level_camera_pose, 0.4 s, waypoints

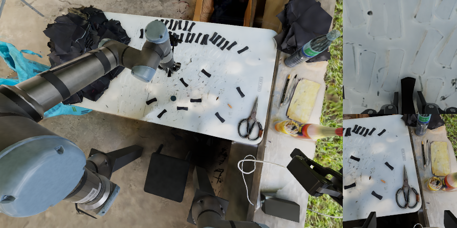R 257 320 -63, 15 89 43, 95 0 -32, 88. L -104 715 315, 0 100 0, 98 0 -20, 28. Camera 724, -13 99 10, 99 13 0
R564580234515589543595500468088 L474679329500600500598500480028

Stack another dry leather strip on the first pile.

L474679329500600500598500480010
